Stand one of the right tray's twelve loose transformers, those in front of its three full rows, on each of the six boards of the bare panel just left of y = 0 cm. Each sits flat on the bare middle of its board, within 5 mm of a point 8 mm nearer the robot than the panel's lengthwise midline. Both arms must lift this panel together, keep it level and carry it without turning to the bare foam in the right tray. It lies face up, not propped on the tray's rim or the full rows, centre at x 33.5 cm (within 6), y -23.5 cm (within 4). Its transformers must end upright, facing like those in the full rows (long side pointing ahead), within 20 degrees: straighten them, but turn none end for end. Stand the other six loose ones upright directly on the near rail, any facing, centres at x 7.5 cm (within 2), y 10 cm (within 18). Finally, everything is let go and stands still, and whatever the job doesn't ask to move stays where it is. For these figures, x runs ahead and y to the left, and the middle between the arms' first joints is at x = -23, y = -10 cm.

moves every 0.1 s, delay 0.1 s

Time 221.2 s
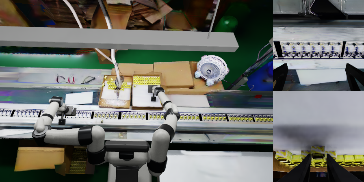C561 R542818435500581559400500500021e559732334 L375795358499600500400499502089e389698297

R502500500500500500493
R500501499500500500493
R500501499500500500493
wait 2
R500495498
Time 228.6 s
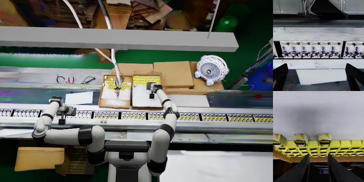C561 R540813440503579561400500504028e557731336 L375795358499600500400499502089e389698297

R493507501
R498502500
R501502499
R503502499
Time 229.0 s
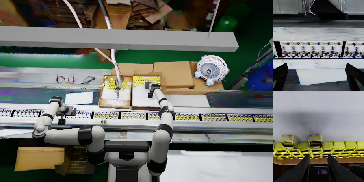C561 R536814441501579561400499503028e550731338 L375795358499600500400499502089e389698297

R503502499
R502501499
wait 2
R501502498500498500509
R501503497500496500509
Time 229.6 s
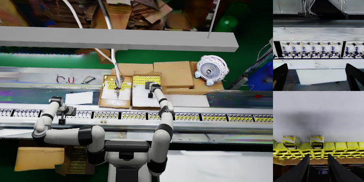C561 R537814441501579561400499502030e550731338 L375795358499600500400499502089e389698297

R502506498500496499505
R504508499501497499500
R502509499
R495508500e488500503
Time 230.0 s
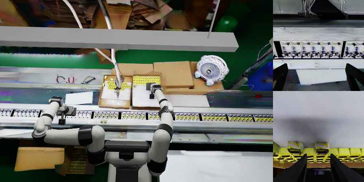C561 R539817440499579561400500498036e550732338 L375795358499600500400499502089e389698297

R496503502e490497503
R497499502
R497497503
R499497503
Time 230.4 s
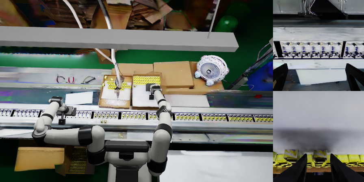C561 R538819439498580561400500498036e547732339 L375795358499600500400499502089e389698297

R499497502
R499497502
hold
R500498502
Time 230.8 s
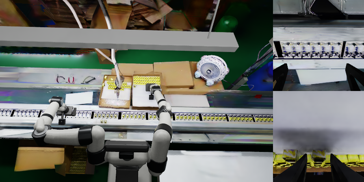C561 R537819439498579561400500497036e547732339 L375795358499600500400499502089e389698297

R500498501
hold
hold
R502500501
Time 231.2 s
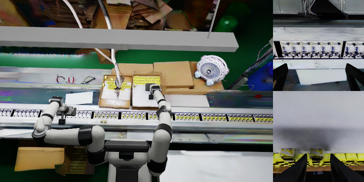C561 R537819440497579561400499497036e547732339 L375795358499600500400499502089e389698297

R502500501
hold
R499502499
R499502499
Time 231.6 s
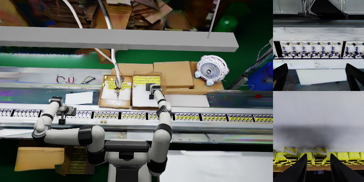C561 R538818440498579562400500498036e547732339 L375795358499600500400499502089e389698297

R499501499500500500474
R499500500500500500474
R499500500500500500486
R499500500500500500493
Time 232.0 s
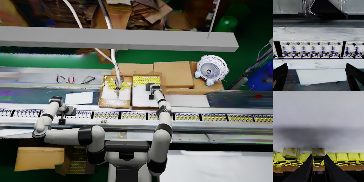C561 R537819440498579561400500497017e547732339 L375795358499600500400499502089e389698297

R499494498500500500493
R499489496500500500493
R504481489
R511476482
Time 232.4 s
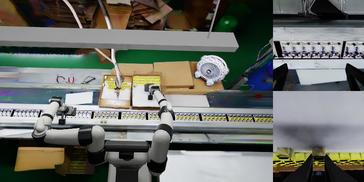C561 R534817438497579561400499496017e552730337 L375795358499600500400499502089e389698297

R502480466
R492485455501503499490
R471492451
R459496454e513491490
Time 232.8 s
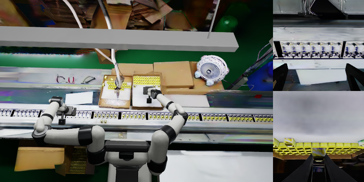C561 R529809424498578562400499498017e569724330 L375795358499600500400499502089e389698297

R451497455499502500490e503496496
R447494457
R447494458500502500490
R447497456
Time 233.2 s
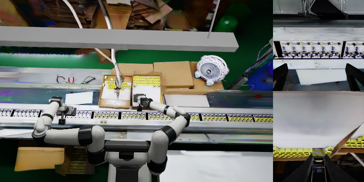C561 R509807406500578563400500500017e571724327 L375795358499600500400499502089e389698297

R441502451
R441504452
R442507454
R441508454
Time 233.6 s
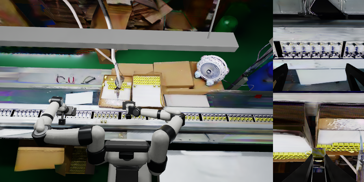C561 R487808389501578562400500502017e564730329 L375795358499600500400499502089e389698297

R439511453
R439512454
R441514456
R443513457
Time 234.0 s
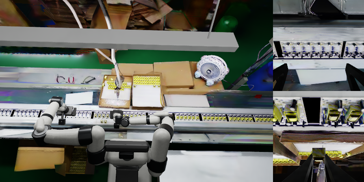C561 R464812371501579562400500501017e550742330 L375795358499600500400499502089e389698297

R455517463
R466522468
R484524481
R495524489
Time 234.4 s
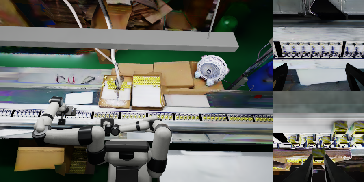C561 R447820358500579561400499501017e536753327 L375795358499600500400499502089e389698297

R498516496
R498512498
R497506497
R499502498
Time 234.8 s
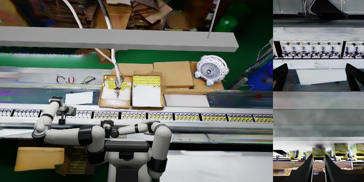C561 R447826357501579561400500502017e533756325 L375795358499600500400499502089e389698297

hold
hold
R499500499501500500514
R499500499501500500512
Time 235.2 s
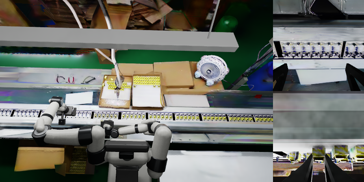C561 R447827357501579561400500502018e533756325 L375795358499600500400499502089e389698297

R499500499500500500510
hold
hold
hold
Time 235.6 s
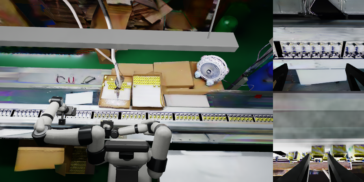C561 R447827356500579562400500501028e533756325 L375795358499600500400499502089e389698297

R500495500
R500490500
R502482502
R504476504
R522480517495503499500
R537484529492504499500
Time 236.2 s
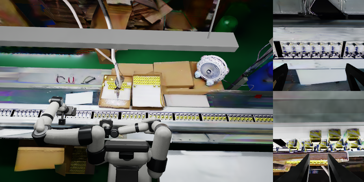C561 R447819357499580561400498501028e536753327 L375795358499600500400499502089e389698297

R551487541491506499500
R555490540489505499500
R555488541489505500500e538467507
R554487541490505500500
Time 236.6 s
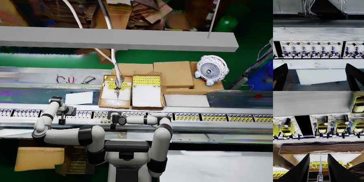C561 R465814371503588548400498509028e550744330 L375795358499600500400499502089e389698297

R554488542493504499500
R555489543495503500500
R556493542498501499500
R560496544501500498500
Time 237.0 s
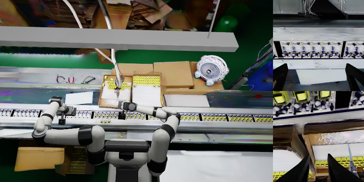C561 R485809387504592540401498514028e561733331 L375795358499600500400499502089e389698297

R558498540504499499500
R558499539506498499500
R560500539507497498500
R561499539507498498500
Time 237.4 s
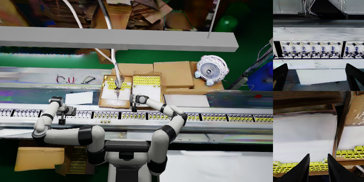C561 R507809403504589545401499511028e568726329 L375795358499600500400499502089e389698297

R559498539508498499500
R558499539507497499500
R558500537507497499500
R556500537507497499500
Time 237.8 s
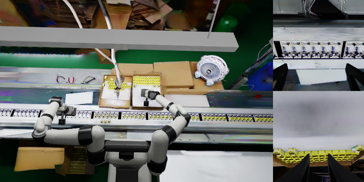C561 R531809420503584555400499507028e571724328 L375795358499600500400499502089e389698297

R541503535505498499500
R528507534503499499500
R503511529
R491512526
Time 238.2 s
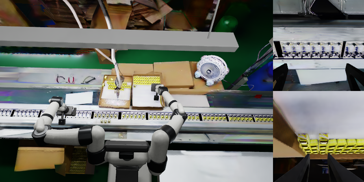C561 R550810435505579561400501506028e565726332 L375795358499600500400499502089e389698297

R488513514
R487514504
R492510499
R497504498
